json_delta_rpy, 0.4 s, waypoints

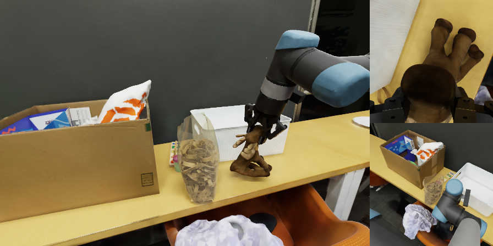R 574 -28 176, 34 -9 -94, -94 -1 -34, 37. Camera 248 447 420, 79 -50 -34, -55 -84 -4

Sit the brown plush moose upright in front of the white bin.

{"arm": {"position": {"x": -2.7, "y": -1.3, "z": -6.3}, "rotation": {"roll": 0.2, "pitch": 0.4, "yaw": -0.1}, "grip": 0.00}}
